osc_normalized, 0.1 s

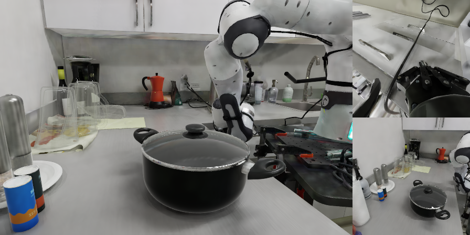R 295 -403 -118, -18 -62 -77, 80 37 -48, 0. Camera 427 687 282, 13 -96 -23, -99 -13 0

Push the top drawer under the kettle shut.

[0.011, -0.013, -0.005, -0.022, -0.011, 0.005, 1.00]
